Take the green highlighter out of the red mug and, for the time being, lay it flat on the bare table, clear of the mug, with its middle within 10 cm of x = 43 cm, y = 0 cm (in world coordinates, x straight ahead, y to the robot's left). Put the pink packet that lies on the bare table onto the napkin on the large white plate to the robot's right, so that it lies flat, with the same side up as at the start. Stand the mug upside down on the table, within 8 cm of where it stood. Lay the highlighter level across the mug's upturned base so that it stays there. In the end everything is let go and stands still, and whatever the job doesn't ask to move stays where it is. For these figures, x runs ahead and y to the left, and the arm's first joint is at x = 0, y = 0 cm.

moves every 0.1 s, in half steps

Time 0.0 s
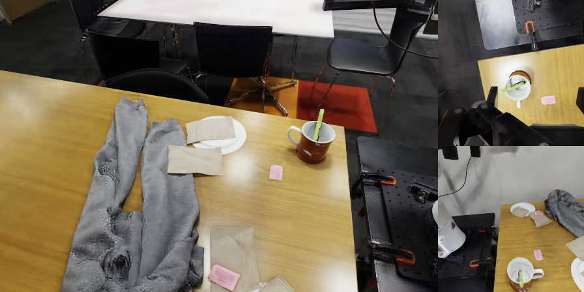C545 R589542369517598507458514410088e682484307

R494516508503508503460
R490534516506518505460
R483556526511532507460
R481572535514542510463
R481580541516548512472
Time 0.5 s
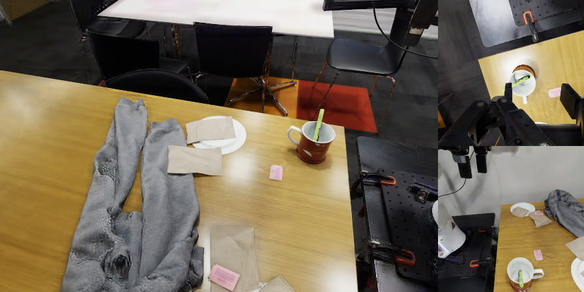C545 R586549372514599508445515418054e680483306

R481580541518550511481
R481576541520552511490
R483574541520552511500
R484570543520552511500
R486570542520552511500
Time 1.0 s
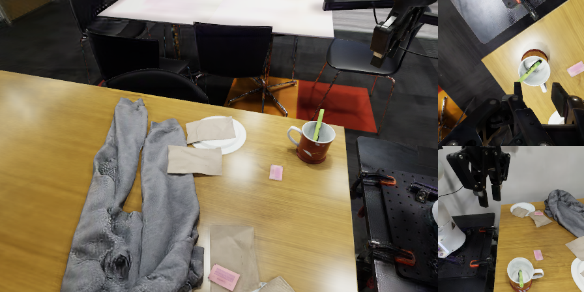C545 R582562377510599513424516437039e676481303

R486568542520552511500
R486568542519552509500
R484568543519552509500
R484570543519552509500
R484570543519552509500
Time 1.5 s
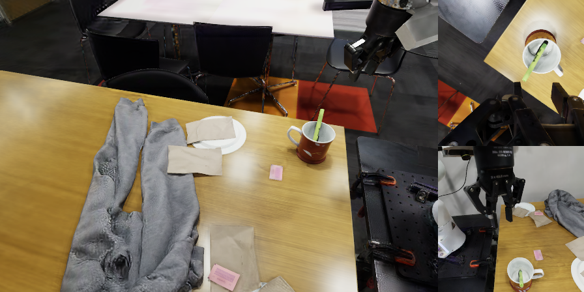C545 R577576383507597521406514469039e666477302

R484572543518552511500
R484572543518552511500
R484574545518552511500
R484576545517552509500
R484578545517550509500
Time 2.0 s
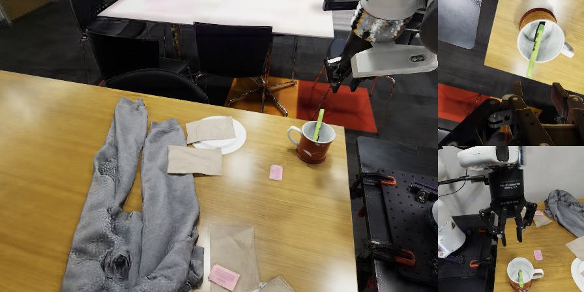C545 R574589390508595529400508502039e652473306

R487558533512536507500
R488556531510532505500
R490548528510530505500
R490542530511528507500
R490536528508524506500
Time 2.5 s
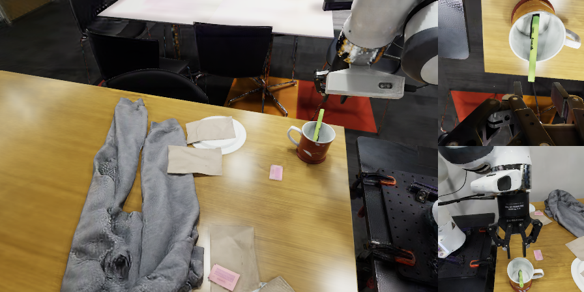C545 R573599393510594533402503521039e641471312

R492532528506518505500
R493526525505512503500
R492522523505510503500
R494518521504508501500
R494516521502506501500
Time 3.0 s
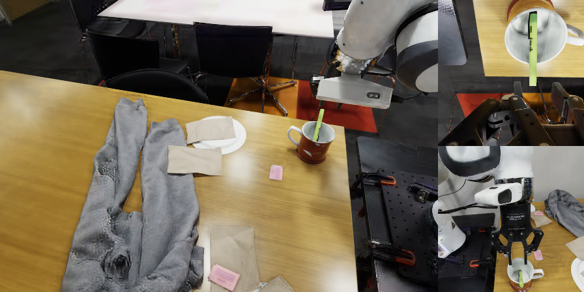C545 R573604395511593534404501528039e636470317

R494516521502506501500
R494514521502506501500
R495510516
R494506514
R493502512
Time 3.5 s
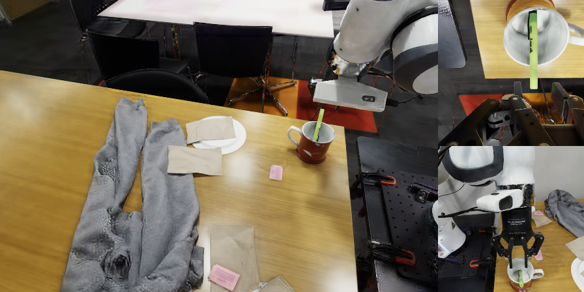C545 R573607396512593534405501530039e634470320

R493498512
R493498512
R493496512
R495498510
R498500507
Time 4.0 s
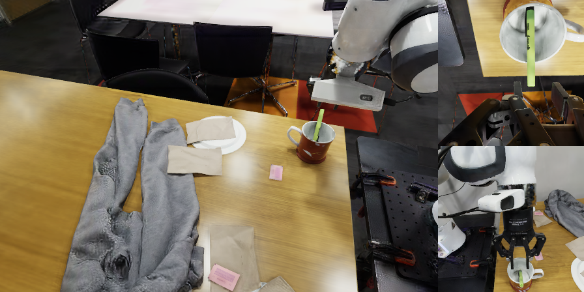C545 R572606398512593535405500531039e633470320

hold
hold
hold
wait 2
R502518508500500500492
R505538515500502500492
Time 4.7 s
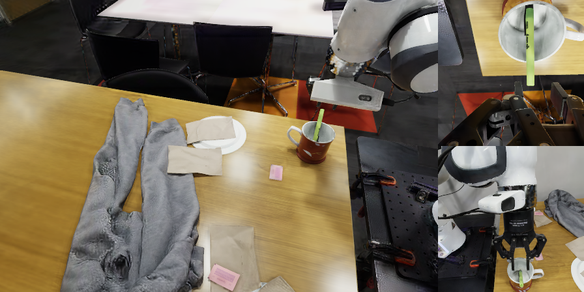C545 R572607399512593536405500531035e632470322

R506552521500502500494
R504558520
R501554518
R498546515
R496536514
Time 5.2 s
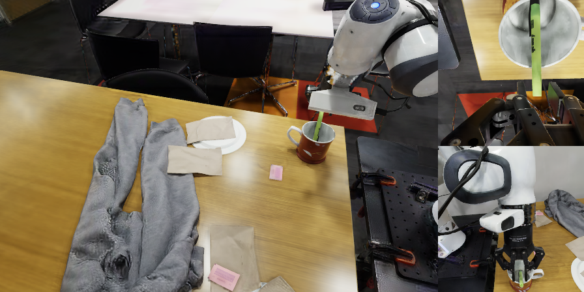C545 R574616402512592536405500531032e628471332

R497526509
R496522507
R498518507
R500518506
R500520508
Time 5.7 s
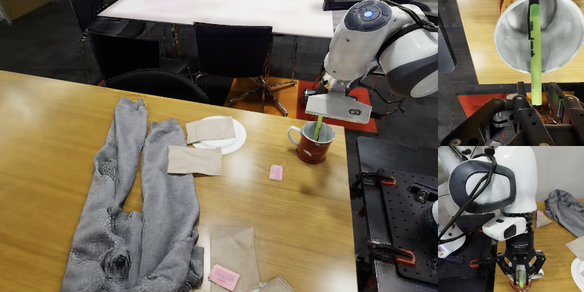C545 R574619403512593536405500531032e626472338

R502518506
R502512506
R501508504
R501504504
hold
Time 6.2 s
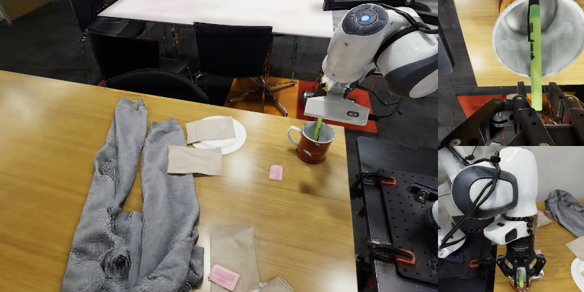C545 R574621404512593536405500532032e625473341

hold
hold
hold
hold
hold
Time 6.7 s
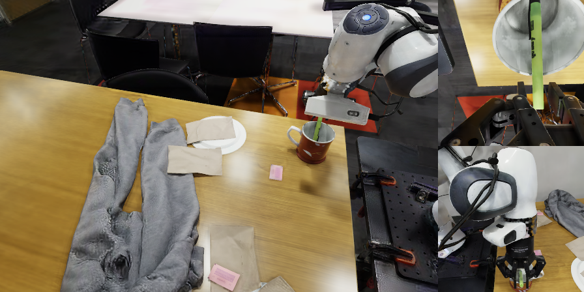C545 R574621404512593535405500532032e625473341

hold
hold
hold
hold
hold
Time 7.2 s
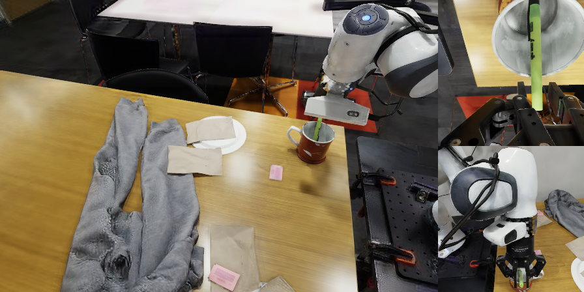C545 R574621404512593535405500531032e625473341

hold
R502498499500502500468
R502498499500502500468
R502498499500502500470
R502498499500502500480
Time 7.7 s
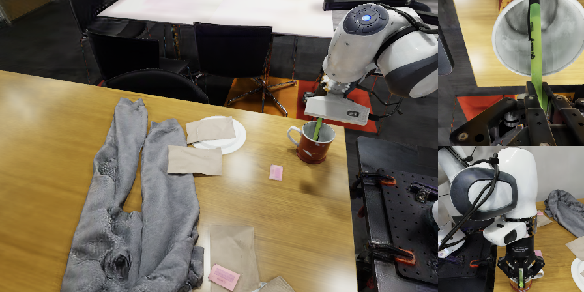C545 R574621404512593535405500532012e625473341

R502498499500502500488
R500498500500502500488
R500498500500502500488
R500498500
R500498500
R500498500
hold
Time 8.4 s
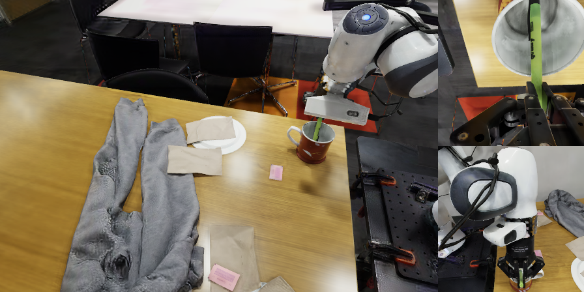C545 R574621404512593535405500532012e625473341

R501476504
R505452509
R508414519
R514384525503494497490
R523360528503494497490
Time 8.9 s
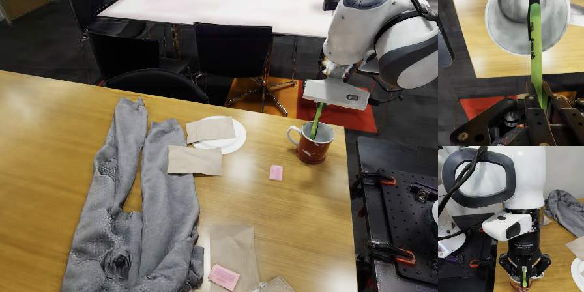C545 R572614407511594533406499535012e627471335

R529348527501494498490
R526368511496496501490
R520392496490498503490
R503444463485500505490
R490488438479500506490
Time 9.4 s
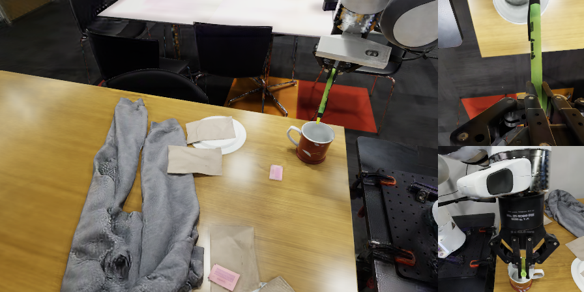C545 R573591408508595529407497536011e638470316

R489510443483500505490
R489530436481500506490
R490542432479502506490
R487550424475502508490
R482556422472502511490
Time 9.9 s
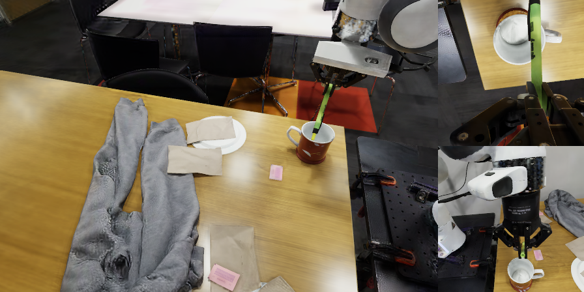C545 R569596394503599516408496540011e640470316

R479560425472504511490
R478564427472504513490
R477568432472504513490
R475572432472504513490
R476572434472504513490
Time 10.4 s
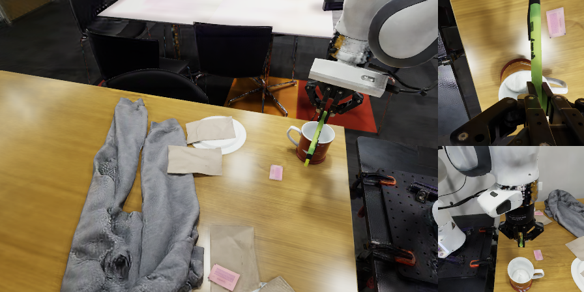C545 R563606379495600497411496545011e638470321

R476574436472504513490
R477576438472506513490
R478576440472506513490
R478580442474506512490
R479582446476504511490
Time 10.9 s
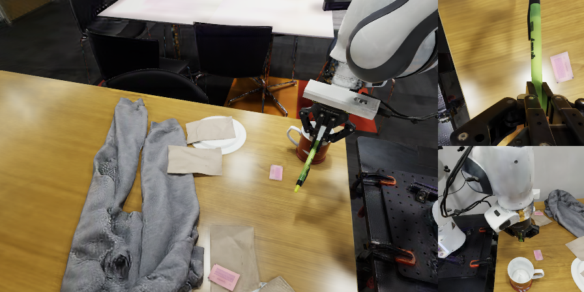C545 R558618365485597479414497551011e629471329

R480584448476504511490
R479588452476504511490
R477588459478504511490
R477584467482504510490
R479572479487502506490
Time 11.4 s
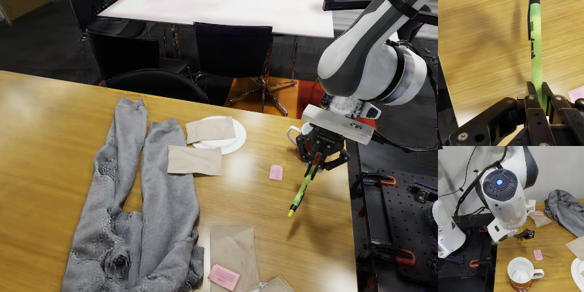C545 R555631354476591466417499555011e616474336

R484566488489500503490
R486558496492500502490
R489552499493500504490
R492546502493500504490
R495540504495500504490
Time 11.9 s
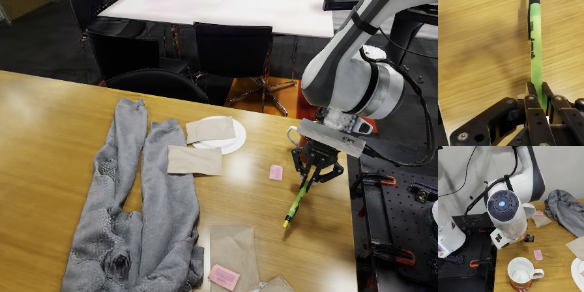C545 R553639351474588462417500556011e607479342

R495532506
R495528506
R495528506
R498528507
R500528508
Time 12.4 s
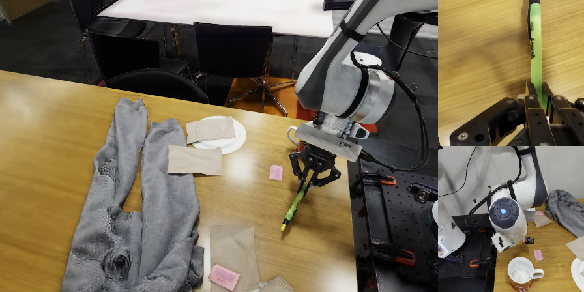C545 R553642351473588460417500556011e603481345

R500524508
R501520510
R501514510
R501512510
R503510510
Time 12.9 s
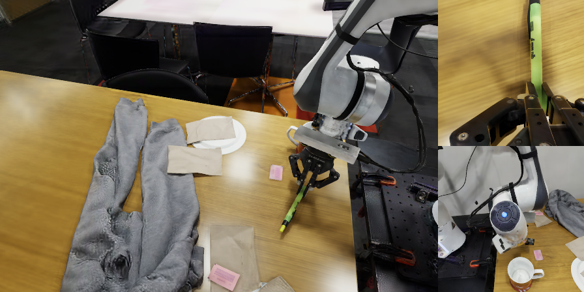C545 R552644351473587460417500556011e602482346

R503510510
R503510510
R502508506
R501506504
hold
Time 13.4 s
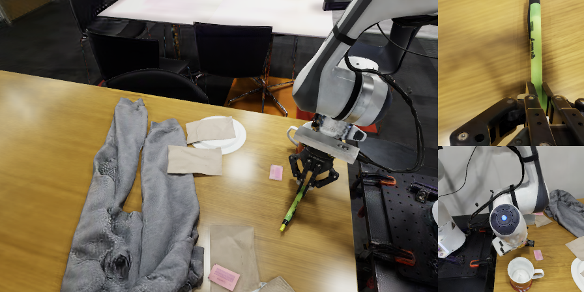C545 R553645352473588460417500556011e601483348

hold
hold
hold
hold
R500498500500500500514
R500498500500500500512
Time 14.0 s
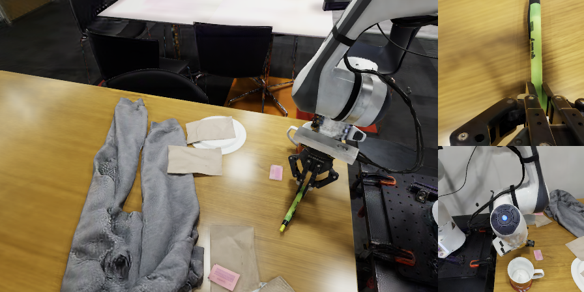C545 R553645352473588460417500556015e601483348

R500498500500500500512
R500498500500500500505
hold
hold
hold
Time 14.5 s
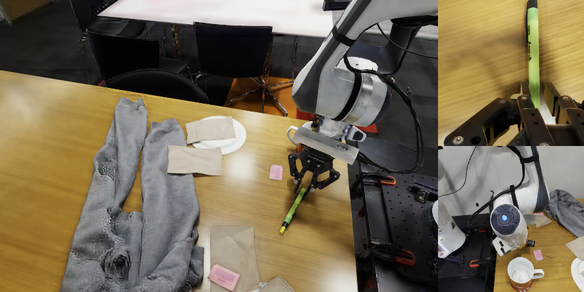C545 R553645352473588460417500556024e601483348

hold
hold
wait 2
R503476503504498499522
R507454508507494496522
R501438523518488490520
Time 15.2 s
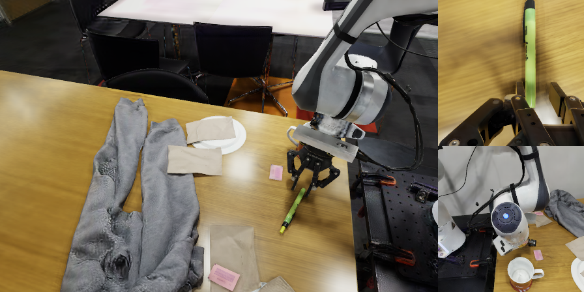C545 R552643354474588461416499554039e602482346

R497428532527482486511
R485432540535478483500
R477442542537476483500
R473458548538476482500
R471474550536478481500
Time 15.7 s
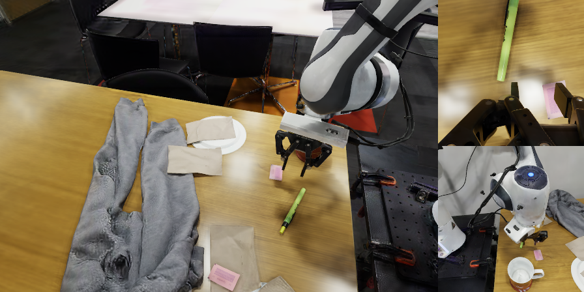C545 R547633363487597479408497539046e608477339

R480486537527484486500
R478500536523488487500
R479508534520488490500
R477516534519490488500
R478520530515490489500
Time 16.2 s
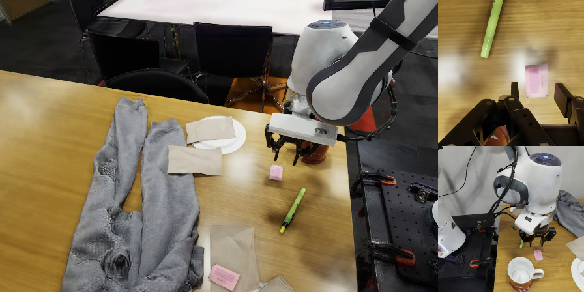C545 R542631369495600492405497530046e607477337

R484522522512494490500
R490526516508496493500
R495530512506498494500
R499532509506498494500
R499534509506496494500
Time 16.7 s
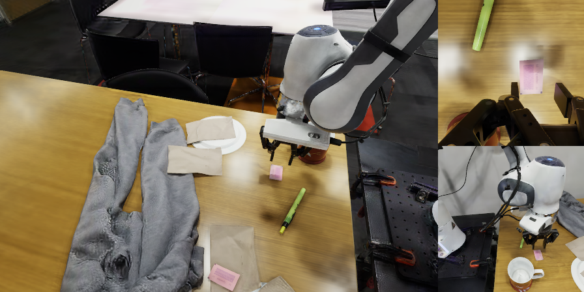C545 R540633371497600497404498527046e604479338

R496534507506496494500
R496530507506498494500
R498524507505498494500
R500518506505500494500
R500514506
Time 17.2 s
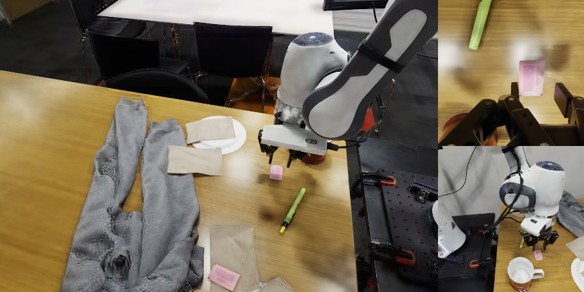C545 R540636371498600499403498526046e601481338

R500512506
R499512504
R501510504
R501508502
R500504500
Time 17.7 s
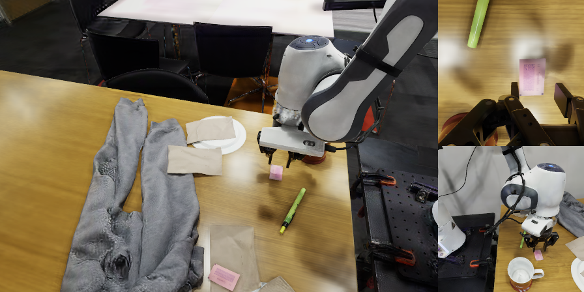C545 R540638372500600500403500526046e599482338

hold
hold
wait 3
R495514497498498501500
R489528497
R485534498498496501500
